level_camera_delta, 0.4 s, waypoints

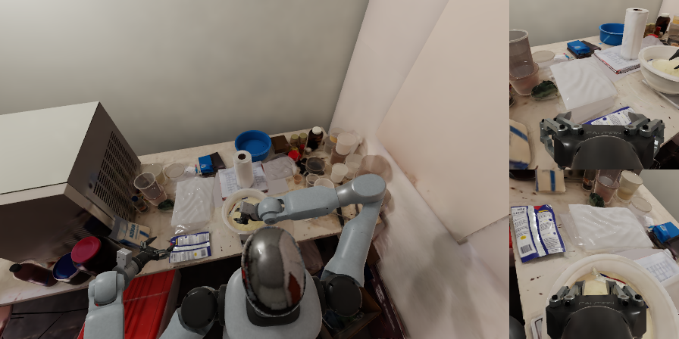R -125 978 497, -55 76 34, 20 -27 94, 38. L -430 961 369, 28 59 76, 95 -3 -32, 101. Camera 1128, -2 78 62, 100 3 0

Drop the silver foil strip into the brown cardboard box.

R496506500500500498499
